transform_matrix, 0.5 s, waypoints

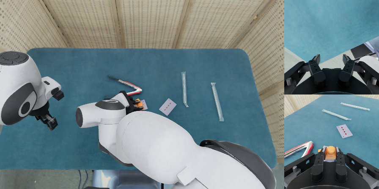R 502 23 72, 40 -60 -69, -83 -56 0, 25. L 363 382 209, -29 17 -94, -51 -86 0, 65. Camera 248 2 856, 37 1 -93, 6 -100 2
right matrix: 0.384 -0.831 0.402 0.502 -0.577 -0.556 -0.598 0.023 0.721 -0.002 -0.693 0.072; gripper: 0.025
left matrix: 0.812 -0.506 -0.290 0.363 -0.476 -0.862 0.174 0.382 -0.338 -0.003 -0.941 0.209; gripper: 0.065

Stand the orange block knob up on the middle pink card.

right matrix: 0.386 -0.831 0.401 0.499 -0.581 -0.557 -0.594 0.025 0.717 -0.003 -0.697 0.063; gripper: 0.055
left matrix: 0.812 -0.506 -0.291 0.362 -0.476 -0.862 0.174 0.382 -0.339 -0.003 -0.941 0.209
